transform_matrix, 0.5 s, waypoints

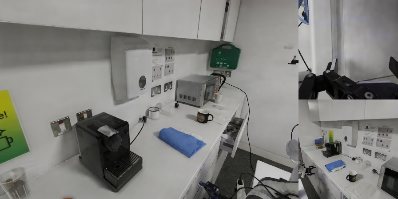R 360 227 -82, 91 -25 -33, -34 -1 -94, 88. Camera 230 783 594, 60 -72 -35, -76 -64 0
matrix: -0.232 -0.343 0.910 0.360 -0.968 -0.008 -0.250 0.227 0.093 -0.939 -0.330 -0.082; gripper: 0.088

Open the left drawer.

matrix: -0.230 -0.344 0.910 0.364 -0.969 -0.007 -0.247 0.228 0.092 -0.939 -0.332 -0.084
